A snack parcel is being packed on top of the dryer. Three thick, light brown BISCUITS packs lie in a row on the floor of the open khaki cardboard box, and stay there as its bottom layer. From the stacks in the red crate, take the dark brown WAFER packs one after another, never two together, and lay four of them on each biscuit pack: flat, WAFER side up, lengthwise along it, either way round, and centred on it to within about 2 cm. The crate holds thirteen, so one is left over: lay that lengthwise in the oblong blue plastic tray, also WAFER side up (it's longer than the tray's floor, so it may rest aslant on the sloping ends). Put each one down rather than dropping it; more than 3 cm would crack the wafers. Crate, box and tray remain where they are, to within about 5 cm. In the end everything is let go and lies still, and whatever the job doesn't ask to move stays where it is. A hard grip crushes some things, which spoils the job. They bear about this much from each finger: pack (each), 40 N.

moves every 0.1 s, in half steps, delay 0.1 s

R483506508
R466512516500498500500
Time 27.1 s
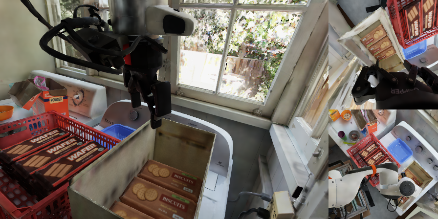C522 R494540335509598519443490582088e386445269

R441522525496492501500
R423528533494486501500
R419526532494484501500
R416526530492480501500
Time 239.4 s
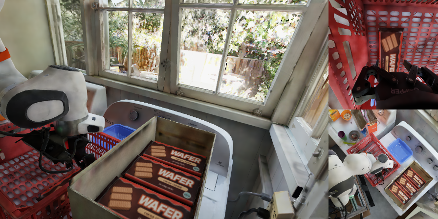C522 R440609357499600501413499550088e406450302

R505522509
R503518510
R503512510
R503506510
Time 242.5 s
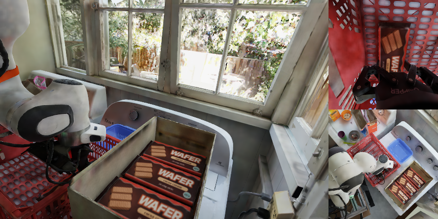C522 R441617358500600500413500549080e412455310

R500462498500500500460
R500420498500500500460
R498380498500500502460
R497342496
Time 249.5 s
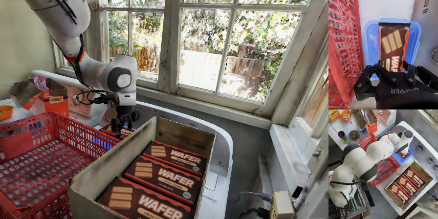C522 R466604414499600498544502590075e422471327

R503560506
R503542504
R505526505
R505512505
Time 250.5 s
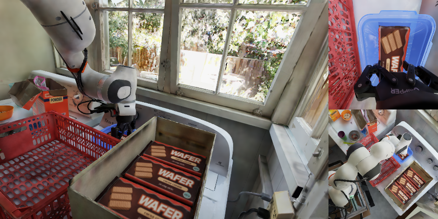C522 R465613414498600498545502590075e424476331

R502504500502500496513
R502490498502500498513
R500474496500500498507
R499440494
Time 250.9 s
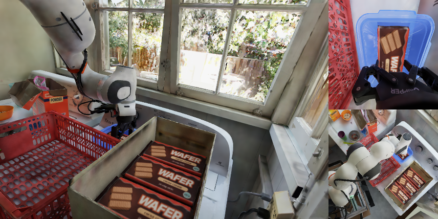C522 R466613415500600500545500589088e424476331

R499406494
R497372490
R492350485
R488348480
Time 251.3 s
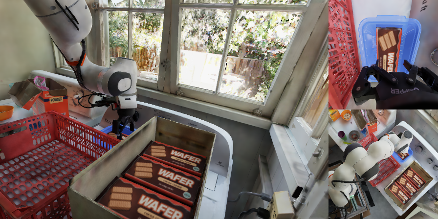C522 R467603416501600501545498589088e421472328

R484356480
R482386480497498506500
R482414480497496506500
R484450480497496506500
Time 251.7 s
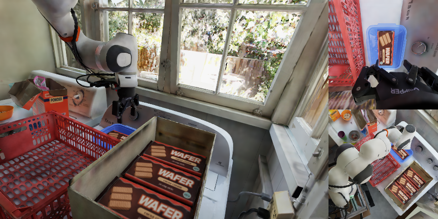C522 R468583416502600501546498589088e417464322

R486476482497494506500
R486490484495494505500
R486496484495494505500
R486496484497494506500
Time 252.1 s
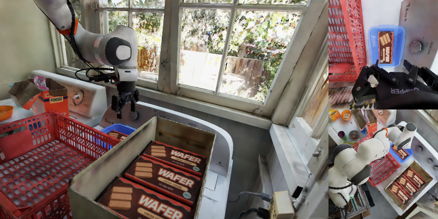C522 R467579416502600501547498588088e415462320

R488494486497494506500
R489494489498494504500
R493492491
R495492493
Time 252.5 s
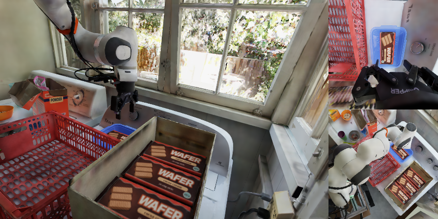C522 R466579415500600500545500589088e415462320

R497494496
R499498496
R500500496
R500502496
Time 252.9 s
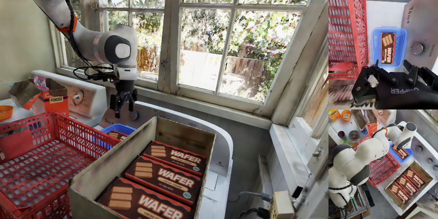C522 R466578414500600499544501590088e415461319

hold
hold
hold
hold
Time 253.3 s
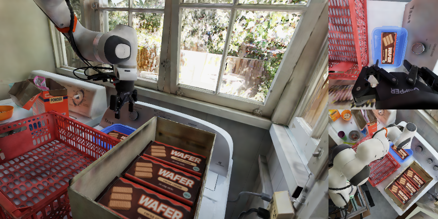C522 R466579414500600499544501590088e415461319

hold
hold
hold
hold
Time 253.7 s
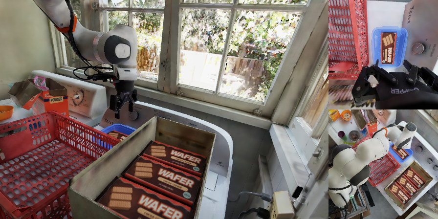C522 R466578414500600499544501590088e415461319

hold
hold
hold
hold
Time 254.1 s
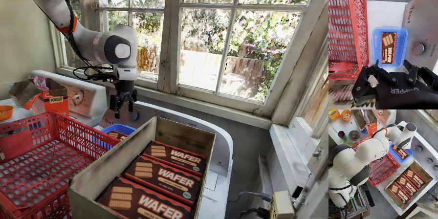C522 R466578414500600499544501590088e415461319

hold
hold
hold
hold
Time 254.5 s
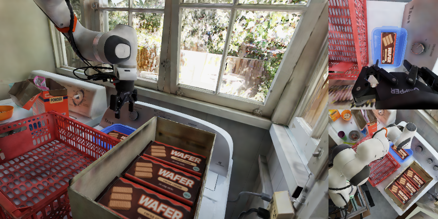C522 R466578414500600499544501590088e415461319

done
